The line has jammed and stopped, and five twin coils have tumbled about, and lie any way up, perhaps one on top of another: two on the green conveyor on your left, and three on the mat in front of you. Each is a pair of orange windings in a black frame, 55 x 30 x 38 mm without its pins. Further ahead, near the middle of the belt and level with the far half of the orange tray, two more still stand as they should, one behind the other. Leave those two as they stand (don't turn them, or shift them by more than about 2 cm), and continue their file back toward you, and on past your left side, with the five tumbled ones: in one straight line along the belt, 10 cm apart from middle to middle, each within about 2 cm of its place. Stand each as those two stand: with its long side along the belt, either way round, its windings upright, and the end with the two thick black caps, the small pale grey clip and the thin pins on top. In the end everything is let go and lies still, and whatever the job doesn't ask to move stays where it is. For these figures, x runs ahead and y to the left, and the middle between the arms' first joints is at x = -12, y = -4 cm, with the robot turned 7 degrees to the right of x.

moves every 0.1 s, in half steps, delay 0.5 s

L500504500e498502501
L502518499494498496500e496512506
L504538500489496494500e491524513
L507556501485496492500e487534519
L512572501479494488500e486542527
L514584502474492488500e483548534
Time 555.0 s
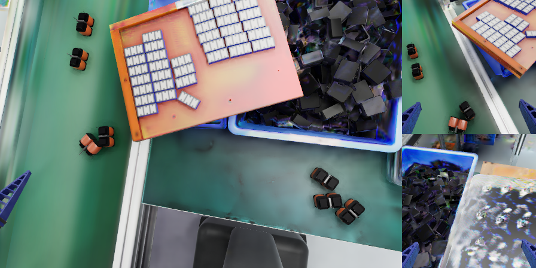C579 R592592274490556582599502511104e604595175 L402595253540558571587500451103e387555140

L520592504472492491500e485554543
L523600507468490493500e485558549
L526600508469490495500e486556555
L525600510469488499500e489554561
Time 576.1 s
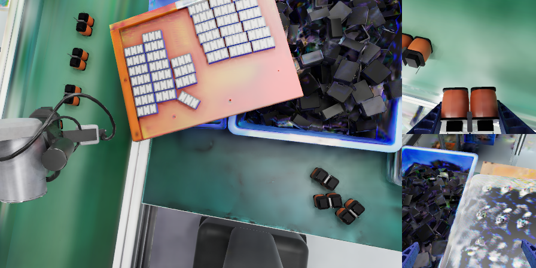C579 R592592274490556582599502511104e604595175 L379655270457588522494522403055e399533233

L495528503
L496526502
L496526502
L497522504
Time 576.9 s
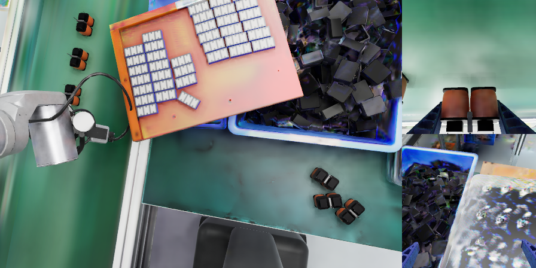C579 R592592274490556582599502511104e604595175 L375665270449586507485500401055e413543245

L496500502501500502523
L499500503500500500516
hold
hold
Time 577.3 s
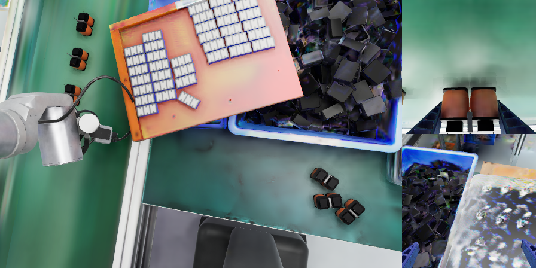C579 R592592274490556582599502511104e604595175 L376670271449586507485500401055e414547246

hold
hold
L500490500
L504480498
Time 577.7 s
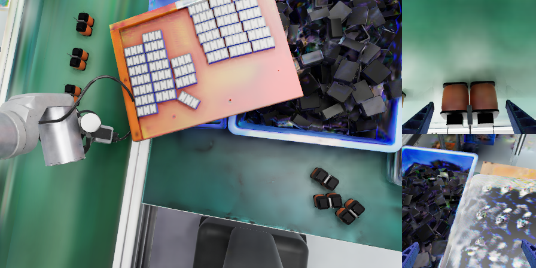C579 R592592274490556582599502511104e604595175 L376670271449586507485500401076e412548245

L506474499
L506474499
L506476499
L506476499
L506476499500500500470
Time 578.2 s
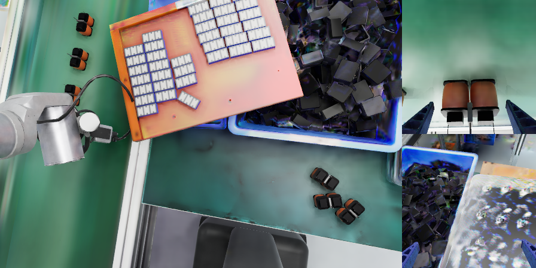C579 R592592274490556582599502511104e604595175 L376669271449586507486500401076e412547245

L506474499500500500470
L508474498500500500482
L508474498
L504486498
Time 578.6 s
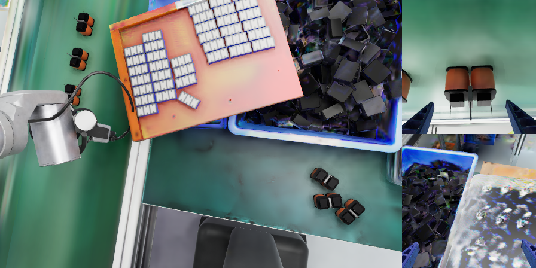C579 R592592274490556582599502511104e604595175 L377664271449586508485500401076e411542244

L499496498
hold
hold
hold
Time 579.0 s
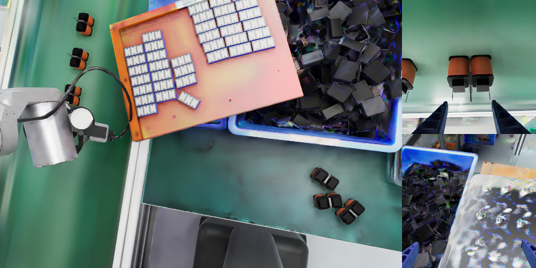C579 R592592274490556582599502511104e604595175 L378659271449586508485500401047e411538243

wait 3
L496494500e496496497
L483482497503494501500e489488490
L466468489506488504500e477478480
L450454479507482506500e465470468
L440446466509476505500e455466457
L439446451510470502500e447464443
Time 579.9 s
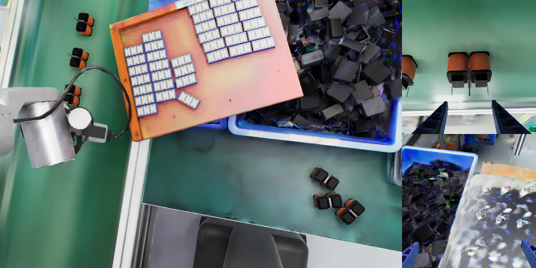C579 R592592274490556582599502511104e604595175 L378658270449586508485500401047e410537242

L445454435508466498500e439470431
L461466421506464495500e435480422
L480482410506464489500e432492413
L507504402503464483500e432508408
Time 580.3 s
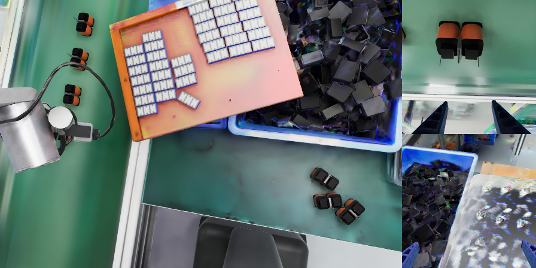C579 R592592274490556582599502511104e604595175 L370650267446584506495504400047e404532236

L535524400501466478500e437530408
L567542407500470471500e442548410
L599554416496474464500e450566417
L622556427495480461500e463578431
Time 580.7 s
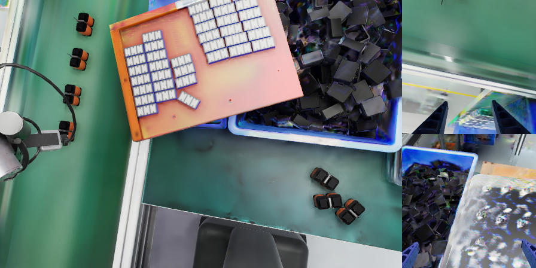C579 R592592274490556582599502511104e604595175 L360642252447585497520509402047e392528222

L644554439492488460500e465606430
L670552453493494457500e479614450
L675536468495500456500e494606469
L672522472496506458500e504602480
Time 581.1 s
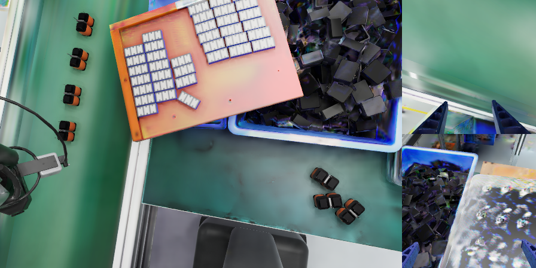C579 R592592274490556582599502511104e604595175 L369648232465593486544503410047e379535203

L662508477496510462500e514596491
L646498482495514467500e519588502
L628492486497514470500e521574508
L602488487500512476500e521558508
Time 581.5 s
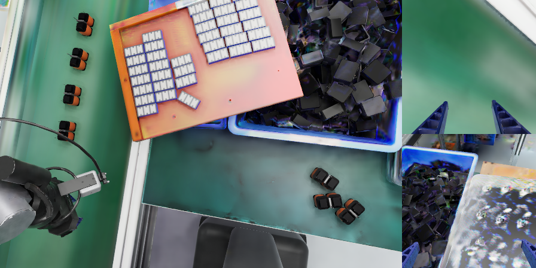C579 R592592274490556582599502511104e604595175 L399659220495598479549484415047e374554192

L572488488499510483500e516540506
L541492494499506489500e510524506
L517498499e504508503
hold
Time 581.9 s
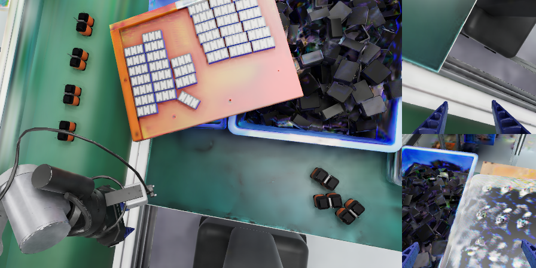C579 R592592274490556582599502511104e604595175 L428661215517595475539470413047e376572190

hold
hold
hold
L507504506e504508505
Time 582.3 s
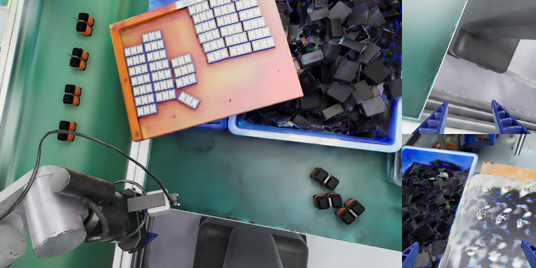C579 R592592274490556582599502511104e604595175 L444659213528592473528465410047e379581191

L533516518504496498500e517532512
L570532536508492494500e536560521
L610538546511492490500e559582536
L646538553515494489500e583592554
L679528551518498487500e608590569
L702512540520506486500e629578576
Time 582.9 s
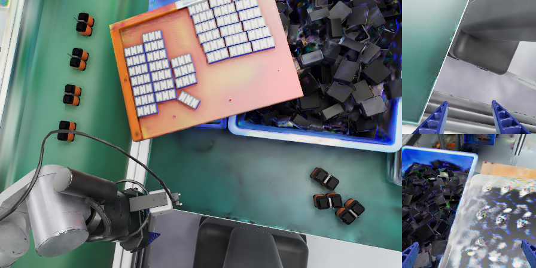C579 R592592274490556582599502511104e604595175 L446660214528592474528466410047e381584193

L713492526524512486500e644560580
L710474509527516487500e649538576
L692464494530518488500e643518563
L659460485529518491500e624502548
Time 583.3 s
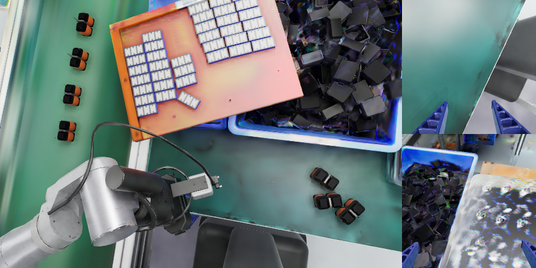C579 R592592274490556582599502511104e604595175 L471667224536592485531473409047e395599201

L619464480523514492500e595494533
L568478485515508495500e555494518
L523494493506504499500e521496508
hold
